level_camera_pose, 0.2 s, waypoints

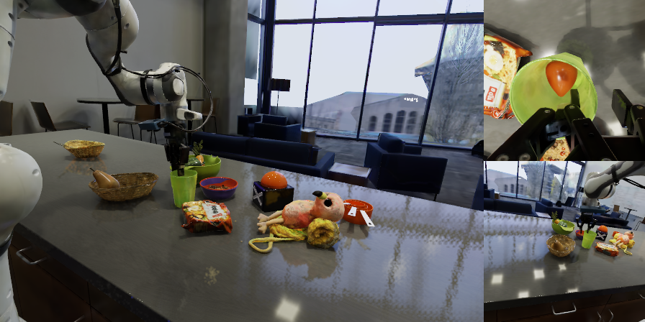R -204 284 890, 7 99 -12, -63 14 77, 40. Camera 387, 1 26 97, 100 -4 0
R449571472507599488437514577040

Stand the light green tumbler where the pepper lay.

R449573472507599490437513577040
